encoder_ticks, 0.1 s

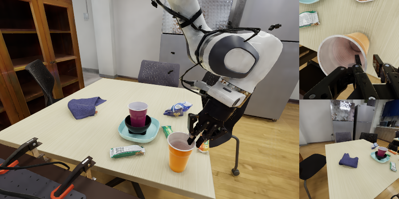R joints -23 44 -25 -103 30 121 94, 407 -375 112, -13 34 -93, 31 -88 -36, 27. Camera 1 -341 440, 86 27 -43, 32 -95 4
1782,2547,1769,877,2384,3422,3118,27

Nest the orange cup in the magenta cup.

1780,2548,1774,869,2388,3432,3103,9
